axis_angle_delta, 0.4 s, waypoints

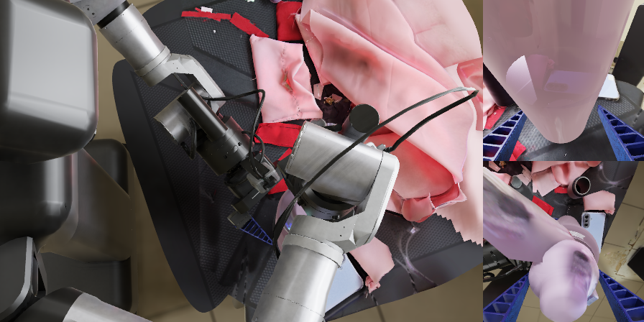R 387 -106 273, 0 0 -100, 51 -86 0, 93. L 372 -102 67, 60 -75 -28, -78 -62 1, 95. Camera 271 -246 1368, 1 20 -98, 100 -7 0

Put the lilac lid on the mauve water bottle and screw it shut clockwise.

right position: -0.1 0.0 -0.9; rotation: 0.00 -0.01 -1.00 12.9; gripper: 7.0
left position: 0.0 0.0 0.0; rotation: 0.21 -0.21 0.95 0.4; gripper: 6.0
